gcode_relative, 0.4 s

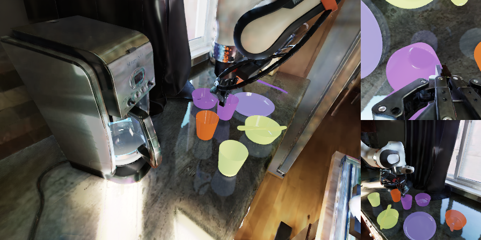R 513 6 97, -3 -11 -99, 10 99 -11, 3. Camera 286 526 446, 49 -61 -62, -76 -65 3

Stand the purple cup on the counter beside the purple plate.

G91 G1 X-0.2 Y-0.1 Z-3.5 A0.3 B-0.1 C0.1 S36.3
